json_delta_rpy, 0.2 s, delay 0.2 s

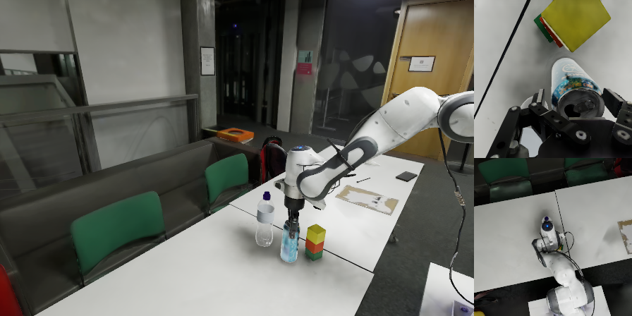R 599 31 130, 0 0 -100, -54 84 0, 85. Camera 217 803 748, 61 -71 -35, -75 -66 1

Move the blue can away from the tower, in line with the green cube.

{"arm": {"position": {"x": -0.2, "y": 0.2, "z": 5.6}, "rotation": {"roll": 0.1, "pitch": 0.4, "yaw": 0.0}, "grip": 0.74}}
